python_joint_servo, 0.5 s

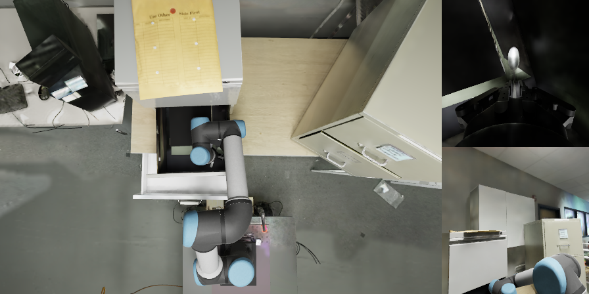R joints -177 -51 78 60 101 -160, 524 119 101, 7 -18 -98, -29 -94 16, 17. Camera 473 91 1502, 6 0 -100, -1 -100 0
arm.servo_j([-3.081, -0.895, 1.357, 1.053, 1.762, -2.797])
arm.gripper.move(0.017)

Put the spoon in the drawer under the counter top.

arm.servo_j([-3.079, -0.882, 1.366, 1.029, 1.762, -2.793])
arm.gripper.move(0.010)
